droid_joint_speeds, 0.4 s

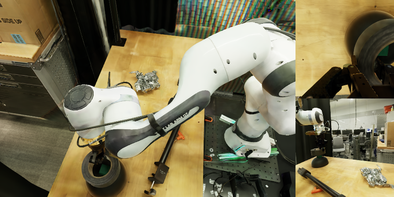R joints 32 18 -4 -99 2 117 25, 566 307 152, 0 0 -100, -3 100 0, 28. Camera 352 514 852, 14 -56 -82, -97 -24 0

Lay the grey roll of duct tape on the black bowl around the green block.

[-0.01, 0.09, 0.00, 0.00, 0.01, 0.09, -0.01, 1.00]
